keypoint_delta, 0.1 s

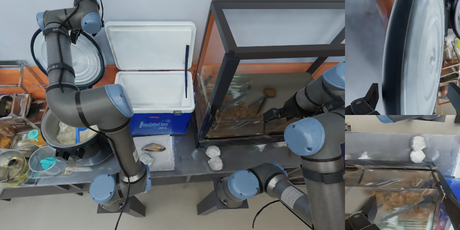R 414 606 366, -2 98 18, -99 0 -13, 87. L -486 587 849, -52 83 17, -17 10 -98, 88. Camera 1234, 1 84 54, 100 -2 0

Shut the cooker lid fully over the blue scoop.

R500500500495500500504500501 L501499495498498502499497501
